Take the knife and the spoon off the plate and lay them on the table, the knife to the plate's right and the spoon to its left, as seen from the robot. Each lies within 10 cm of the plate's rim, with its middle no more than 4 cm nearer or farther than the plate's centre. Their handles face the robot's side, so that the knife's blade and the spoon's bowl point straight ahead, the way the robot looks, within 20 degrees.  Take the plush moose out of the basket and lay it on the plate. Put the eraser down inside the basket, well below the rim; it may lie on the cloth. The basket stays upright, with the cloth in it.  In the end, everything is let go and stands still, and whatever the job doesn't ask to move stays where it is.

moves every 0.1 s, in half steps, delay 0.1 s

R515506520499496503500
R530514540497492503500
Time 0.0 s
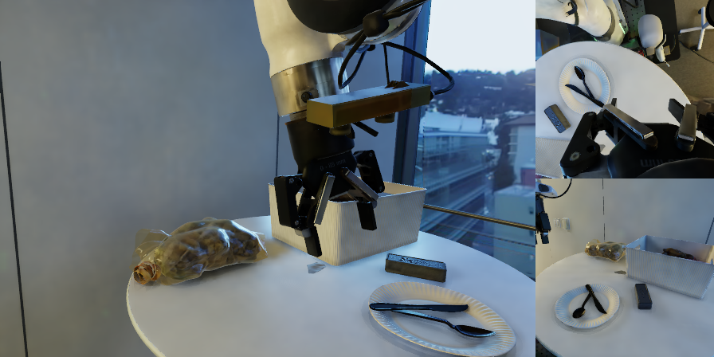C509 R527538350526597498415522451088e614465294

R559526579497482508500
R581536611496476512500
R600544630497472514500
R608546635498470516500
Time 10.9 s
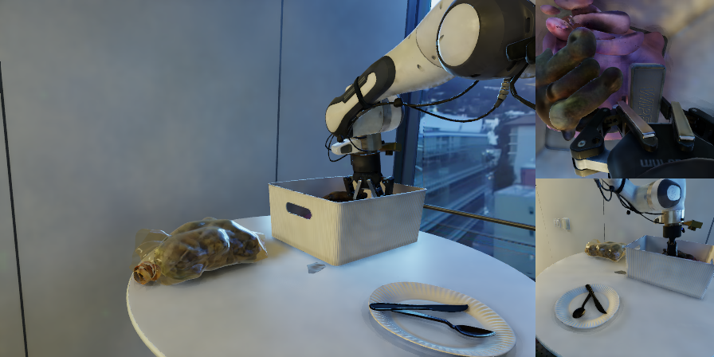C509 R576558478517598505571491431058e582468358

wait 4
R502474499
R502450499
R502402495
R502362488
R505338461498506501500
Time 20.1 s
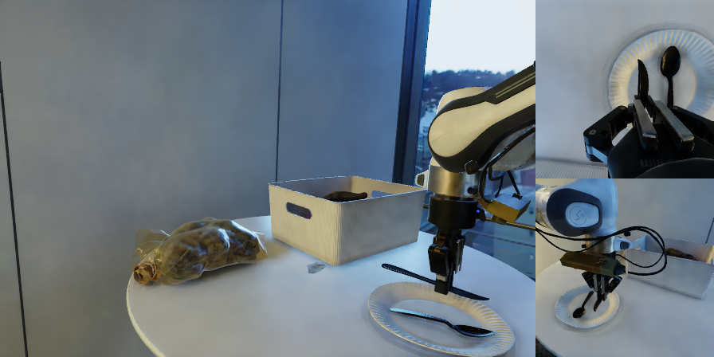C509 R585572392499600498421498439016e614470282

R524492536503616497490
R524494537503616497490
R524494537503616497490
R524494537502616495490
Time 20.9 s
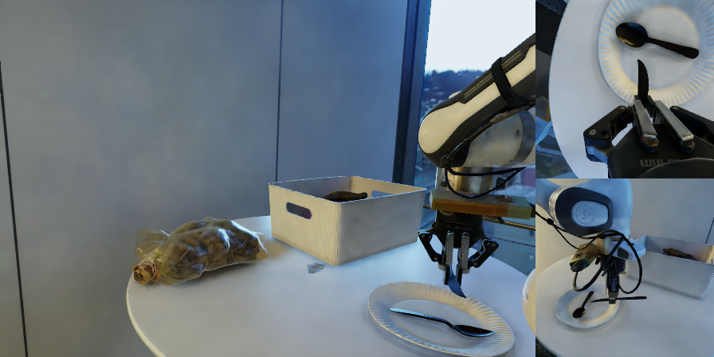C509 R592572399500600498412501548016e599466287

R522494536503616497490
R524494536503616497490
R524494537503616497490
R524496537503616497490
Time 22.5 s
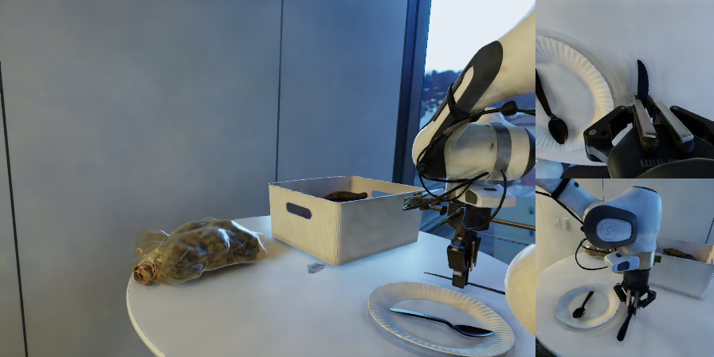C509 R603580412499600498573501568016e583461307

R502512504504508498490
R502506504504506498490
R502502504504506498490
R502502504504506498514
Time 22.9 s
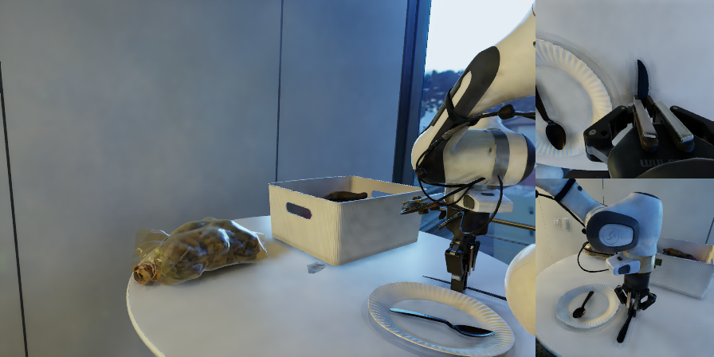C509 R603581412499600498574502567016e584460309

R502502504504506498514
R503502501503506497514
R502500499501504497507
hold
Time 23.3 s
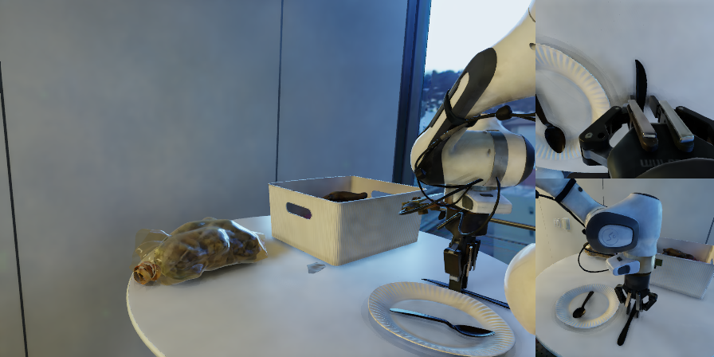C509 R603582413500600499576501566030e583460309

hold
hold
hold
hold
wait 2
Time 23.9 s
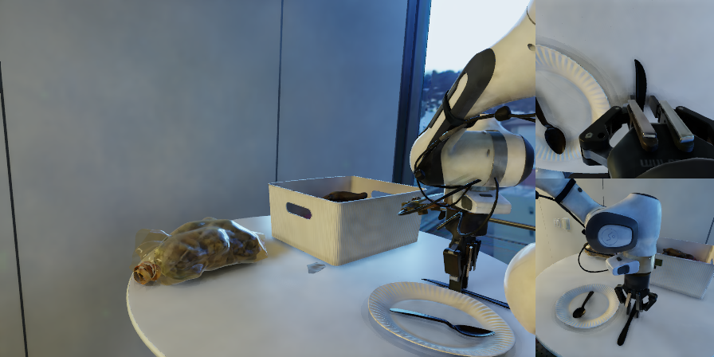C509 R603581413500600499576500565030e582461309

hold
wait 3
R496478495
R492456490500498500500
R464442456499490503500
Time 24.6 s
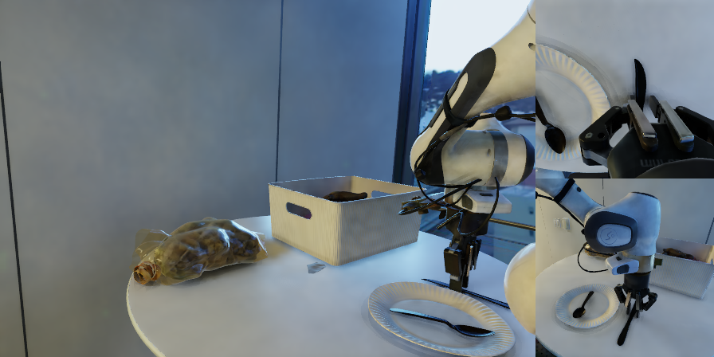C509 R603580412501600500576500565030e581461306

R439432426497484503500
R411442396496474506500
R400456375497470508500
R402474370499468507500
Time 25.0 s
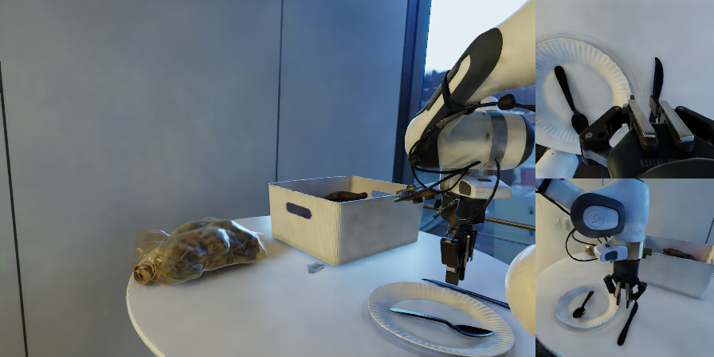C509 R593572402499600496571503571030e579467292

R409484371500470506500
R423492389500472506500
R433496402500476506500
R453506429500480506500
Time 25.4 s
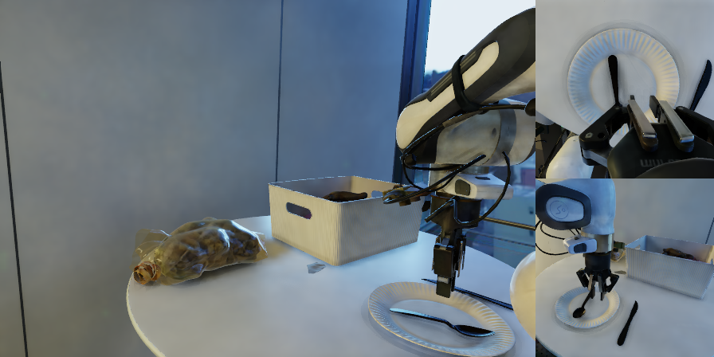C509 R580571385497600495562506579030e581477272

R465512447500486506500
R480510467500490504500
R487506479499492503500
R488500488497494503500
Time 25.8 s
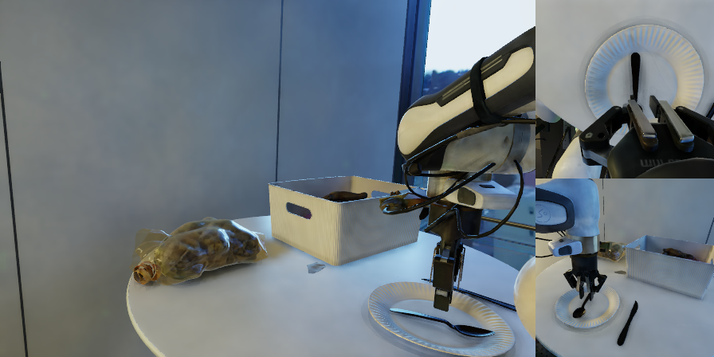C509 R577573380497600496559505581030e584483264

R488498492497494503500
R488496492497494503500
R488496492497494503500
R491496493497494503500
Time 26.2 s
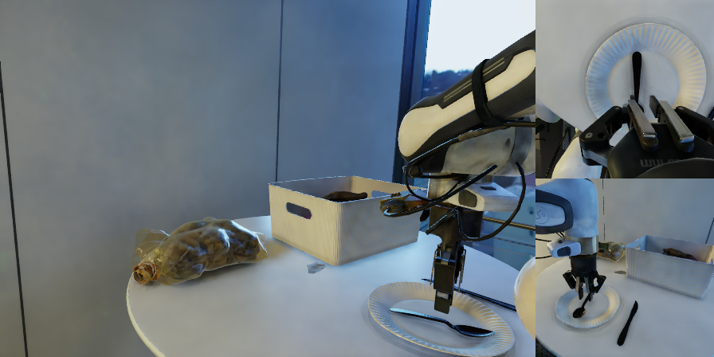C509 R577573379496600496558505581030e584483264

R491496495
R495494498
R496494500
R498494501
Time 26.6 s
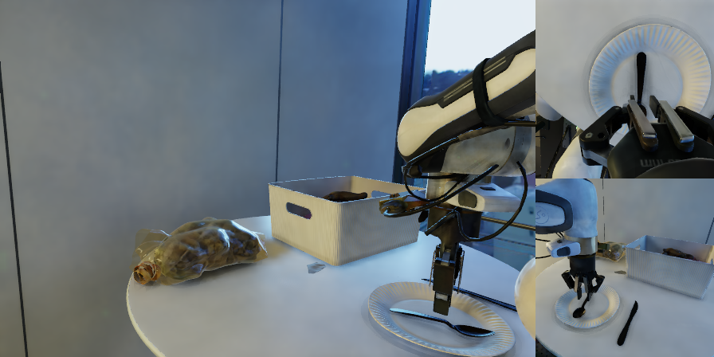C509 R576573378496600495556506582030e585483264

R499494503
R499496503
R499496503
hold
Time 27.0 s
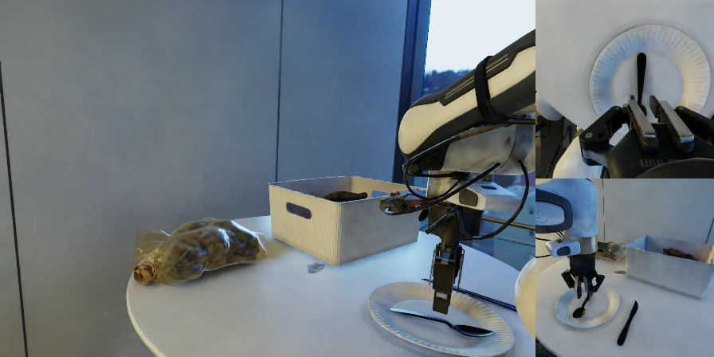C509 R576573378495600495556507582030e585483263

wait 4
R498514501498500496500
R496524502498502494500
R494530502497502493500
R493532505499502492500
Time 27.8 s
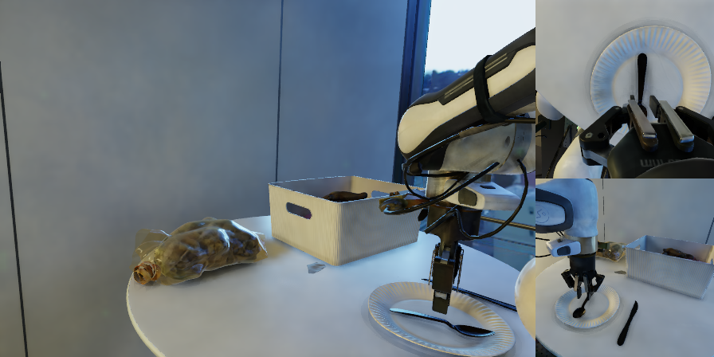C509 R575573378496600494556508583030e585483264

R495532509500504496500
R496532510503504497500
R498532510503504497500
R499532507503504497500e486496508
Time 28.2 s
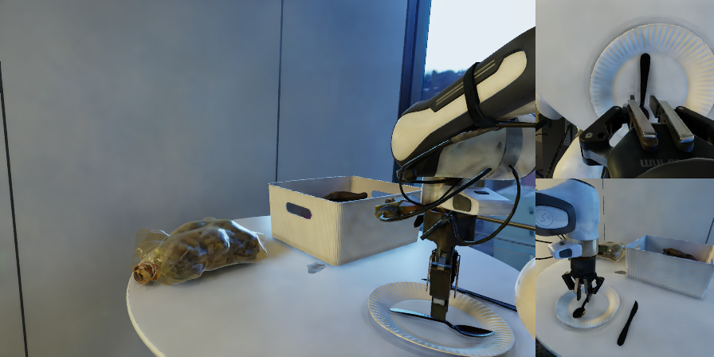C509 R575576378497600492555508583030e584481266

R500532506505504496500e484498504
R503532507505504496500
R508526508505504496500
R510522509505504496500
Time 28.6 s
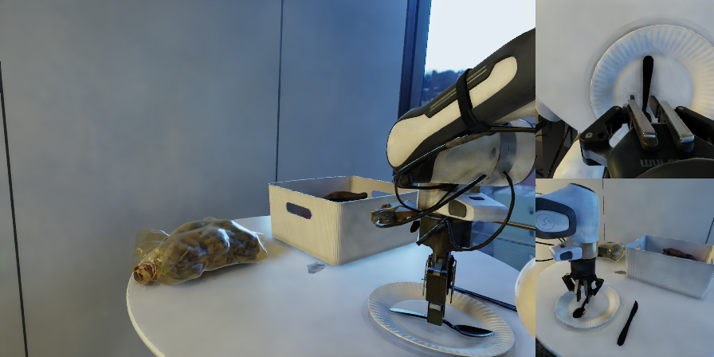C509 R573578377497600492555509583030e584480267

R508518510506504498500
R509516511506504498500
R508516510506504498500
R510516509505504496500
R509516507505504496500
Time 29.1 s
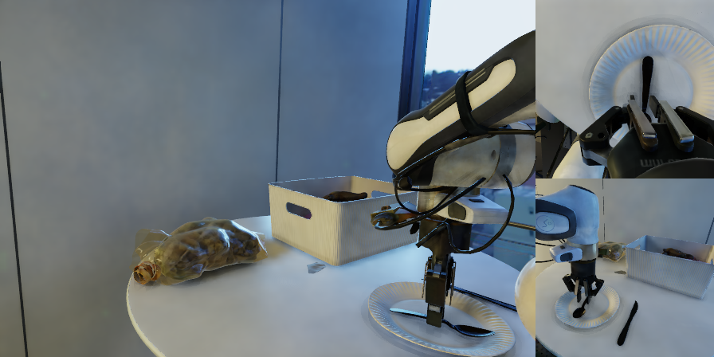C509 R573579378497600492555508583030e584480267

R509510505
R506504504
hold
hold
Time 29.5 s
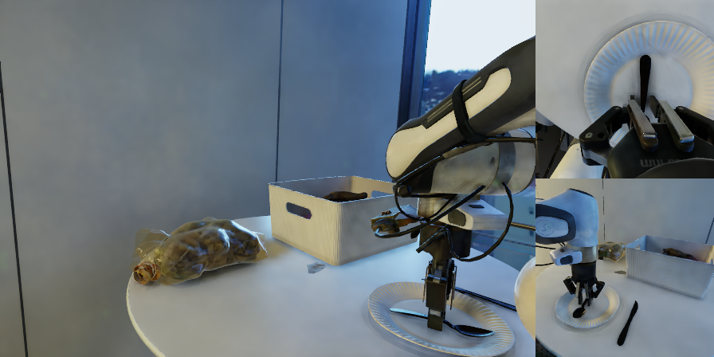C509 R575580379498600494557506582030e583480267

hold
hold
hold
R499500498500500500470
R499500498500500500470
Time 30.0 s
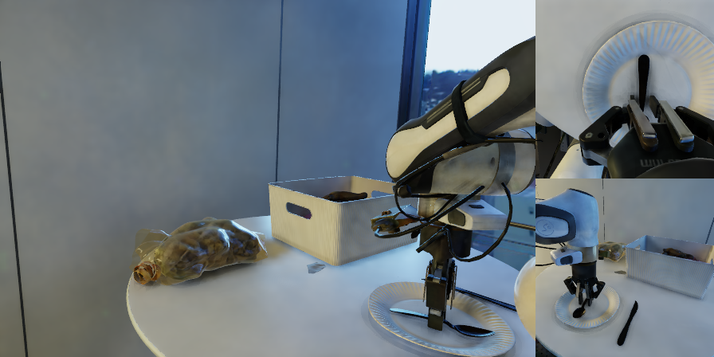C509 R575580379498600494557506582028e583480267

R499500498500500500472
R499500498498500501482
R499500498498500501491
R499500498498500501491
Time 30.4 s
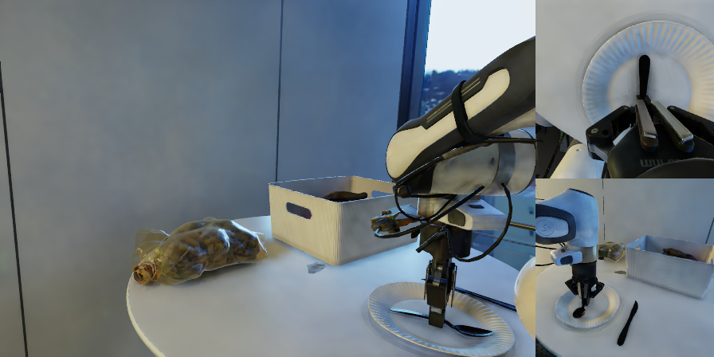C509 R575580379498600494557506582009e583480267

R499500498498500501491
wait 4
R496476495498492501491
R493452494500484500491
R481438486501452502491
R473432483503422501491
R464444476503400501491
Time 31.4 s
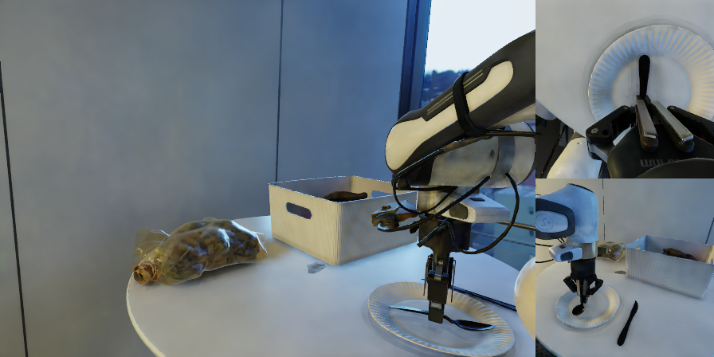C509 R573576378498600493543507590009e585481266

R460458471501390502491
R461470469501386502491
R463478468499384503491e584500498
R463480470499384503491e580498505
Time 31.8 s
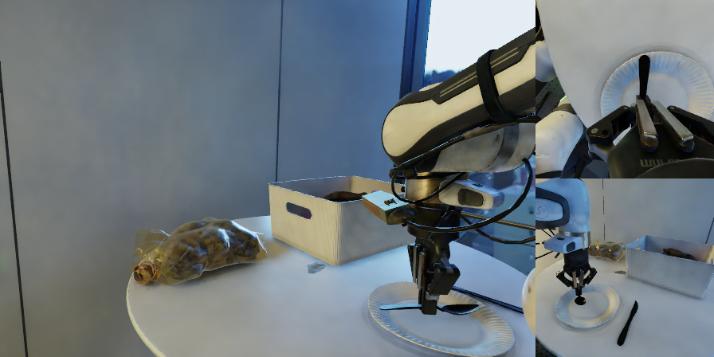C509 R566572374500600493491507599009e595482264

R463482470498384501491
R464482472496384502491
R462482472496384502491
R462482472494384502491
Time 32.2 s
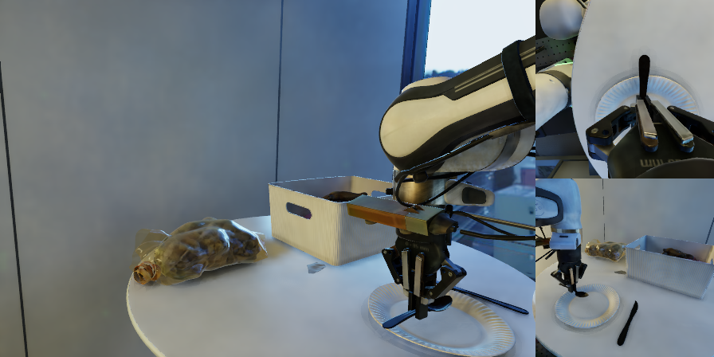C509 R561571369502600493439507579009e606481265

R461484473494384502491
R461484473492384501491
R459486476492384501491
R458486478492384501491
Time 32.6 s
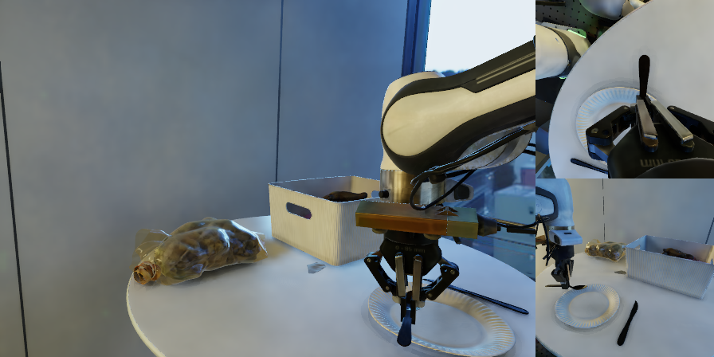C509 R555570364504600493406507533009e616479270

R458488478492382501491
R457492481491382504491
R456498482491384504491
R458512487491390504491
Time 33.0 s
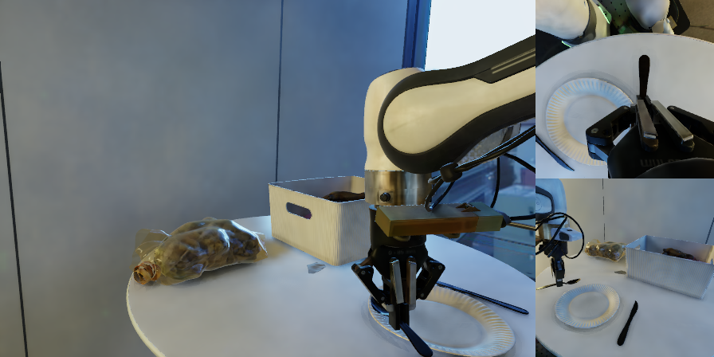C509 R549570359507599490403505477009e623476278

R459526491493398505491
R469536498496426502491
R477544503498450501491
R488540507500470500491
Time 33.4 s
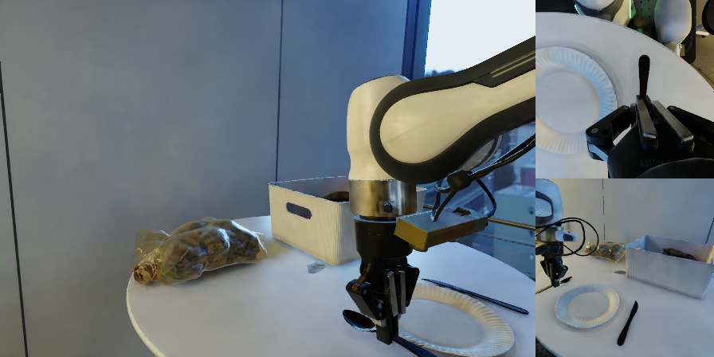C509 R545574356509599489419501441009e624472286

R494536511503482501491
R496524512503488501491
R498512510505490502491
R498506510505490502491e504500505
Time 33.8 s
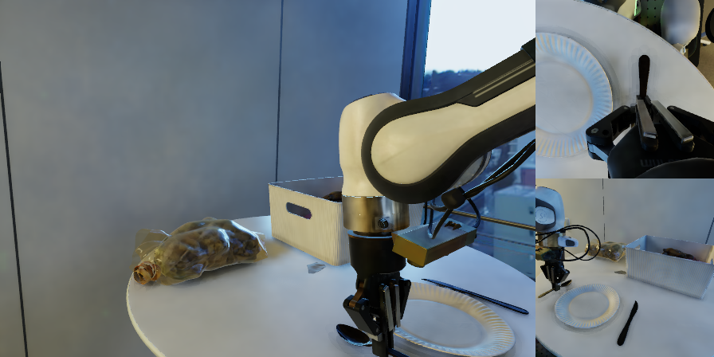C509 R544578356510599488422501438009e622469290

R498502510505490502491
R498502510505492502521
R498502510505492502521
R499502507505494502521
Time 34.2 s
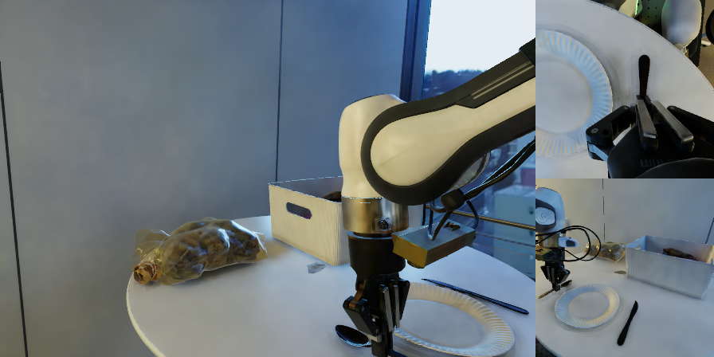C509 R544579357510599489423501436018e622469290

R500502504504494500512
hold
hold
hold
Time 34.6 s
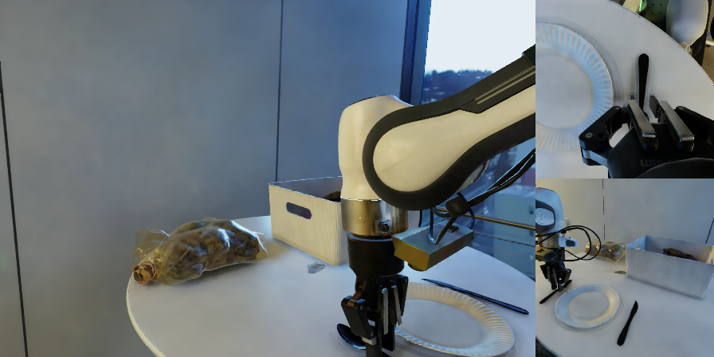C509 R544579358510599491425502434030e623469290

hold
hold
hold
hold
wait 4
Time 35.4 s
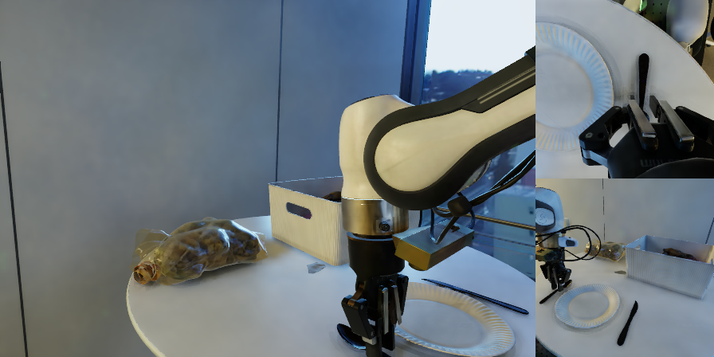C509 R544579358509599492425502434030e623470290

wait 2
R500476504500502500500
R500452511500504500500
R507420547502516499500
R512394580501526497500
R517384614503538497500
R520386635502546495500
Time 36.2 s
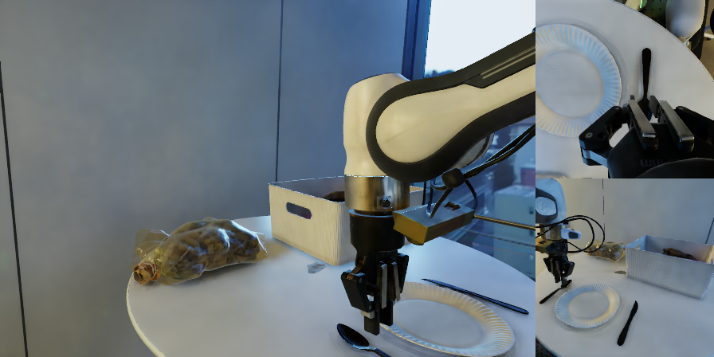C509 R545567366506600494420502441030e622470289

R520396646500550494500
R518404651497550493500
R517410654495552493506
R513414655495552493506
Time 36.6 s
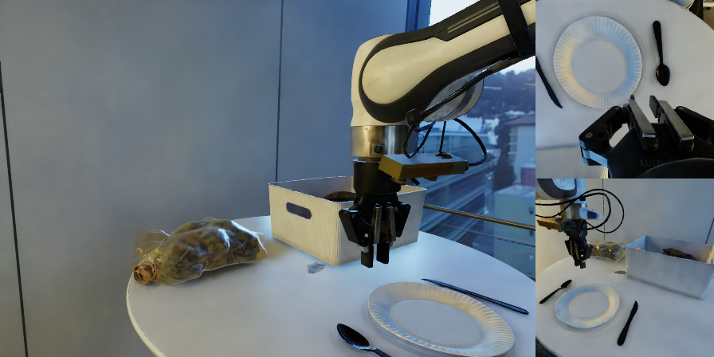C509 R549552387504600498408503461031e615466292

R512416658495552493514
R513416660495552493508
R512424664495552493515
R512432668493552494508
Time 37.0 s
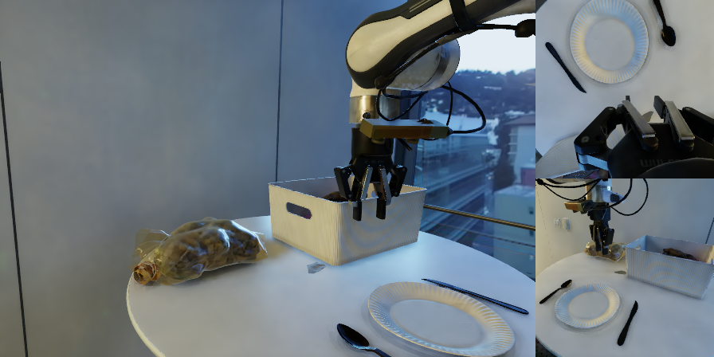C509 R552539409503600500401502485046e606461304

R512460675493552494515
R511484682494552496508
R512506684492550497515
R512520688492550497508
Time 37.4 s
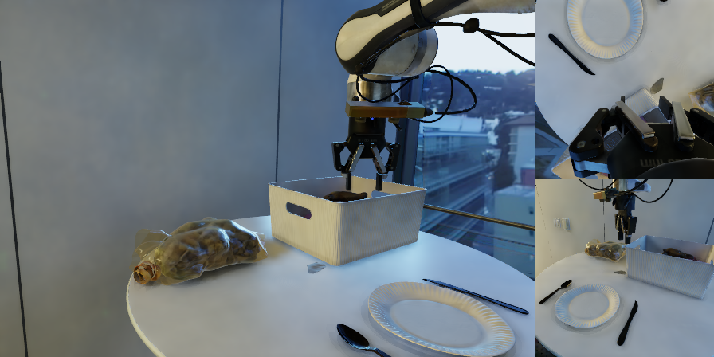C509 R555533430502600501400502506062e599459318

R510526691495550498515
R509528693496550500507
R508530696497550499515
R506530697498550501508
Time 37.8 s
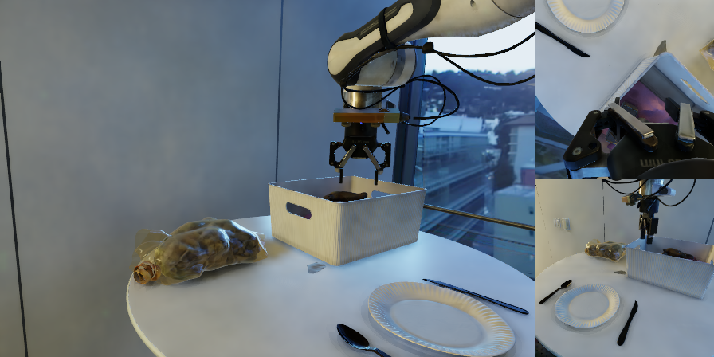C509 R559536455502600500404502529078e592461339

R503532688497550503509
R501534678495548504500
R497536653493542505500
R494536635492536506500
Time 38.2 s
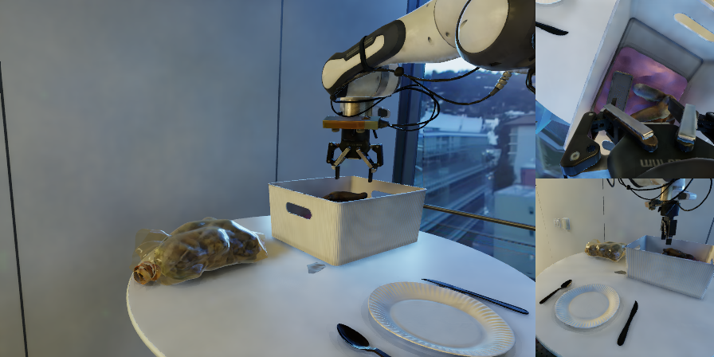C509 R563539483503600503415501553088e586470361

R488540600492526508500
R486542575492520508500
R484534546492514508500
R484524524492510506500
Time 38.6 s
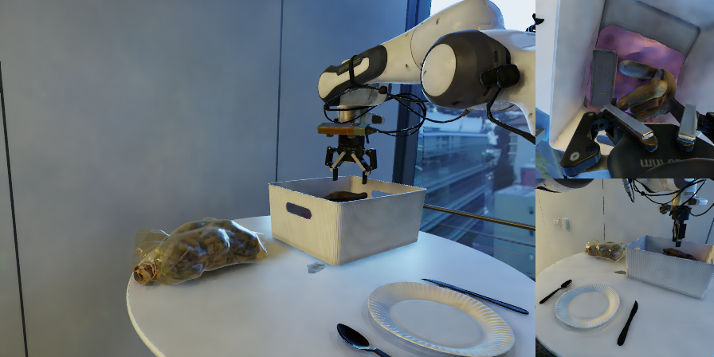C509 R563543495503600503421500561088e584479374

R485516511492506506500
R484512504492506506500
R486514502492506506500
R486516502492506506500
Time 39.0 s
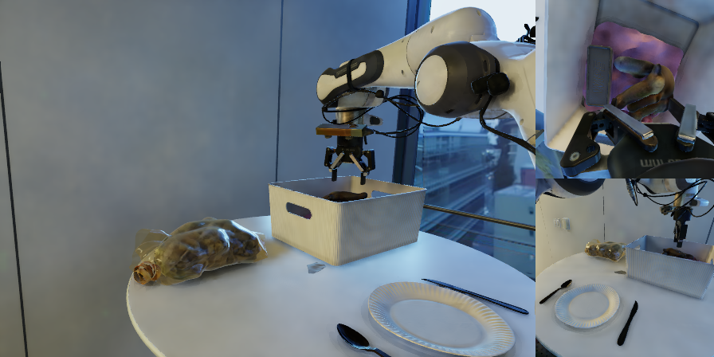C509 R563543496503600503421501562088e583481376

R489516505493504505500
R494512507
R496504506
R496498502
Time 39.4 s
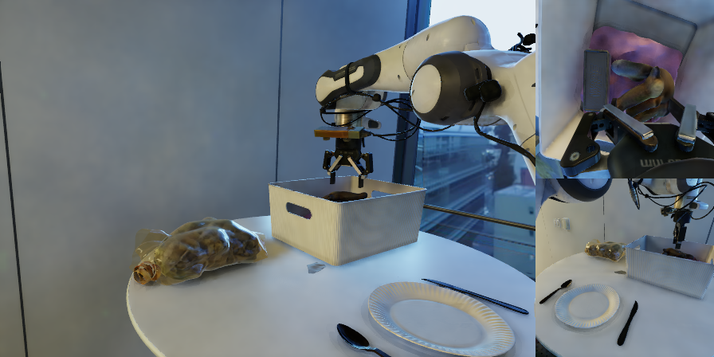C509 R562546496501600499423501563088e583484379

R497494499
R497494497
R498496496
R500500496
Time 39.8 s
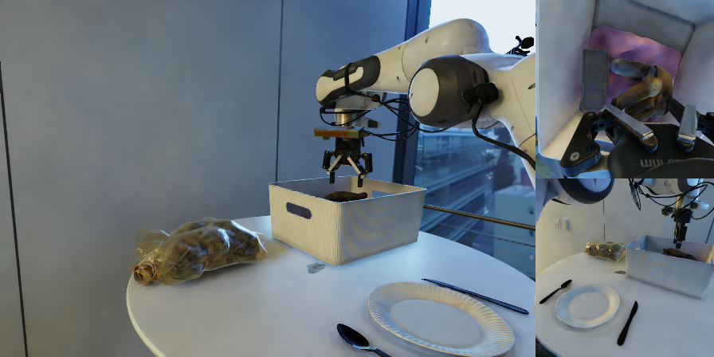C509 R561545497500600499423501563088e583485380

R500500496
R502500495
R502500495
R502500495
R502500495
R501518502502506499500
R499534507502510499500
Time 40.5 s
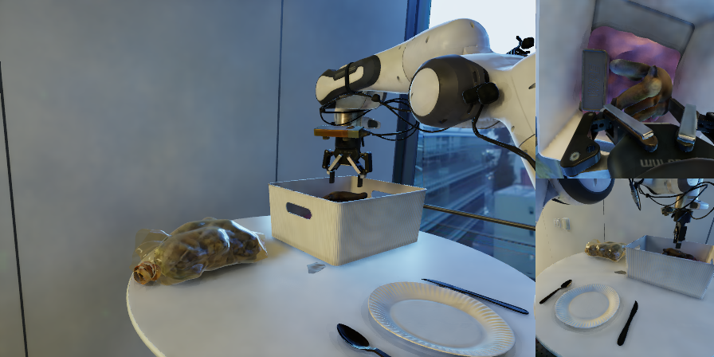C509 R561545497500600499423501564088e583485380

R499534509502510499500
R498540512503506501500
R497540514
R497540514
